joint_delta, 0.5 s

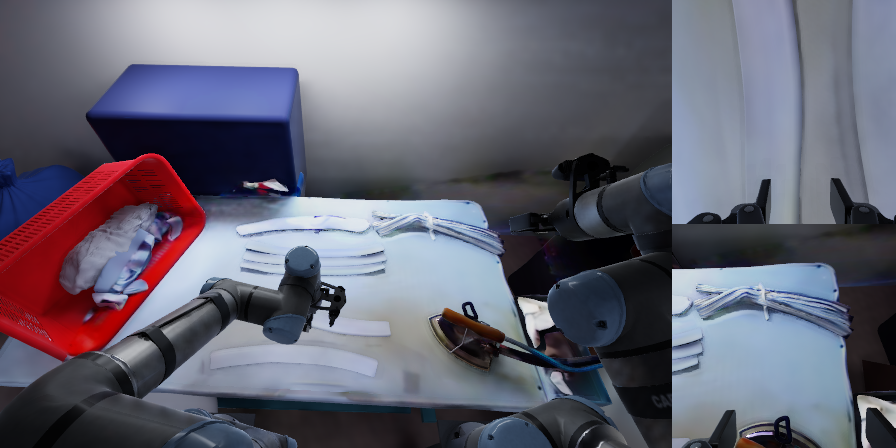R joints -73 -53 -113 -76 81 16, 373 -376 424, 48 -1 -88, -1 -100 0, 88. L joints -102 -86 -138 -46 90 90, 316 107 59, 0 0 -100, -98 21 0, 44. Camera -47 31 953, 62 1 -78, 3 -100 1

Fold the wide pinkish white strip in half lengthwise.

L499488497515500504484
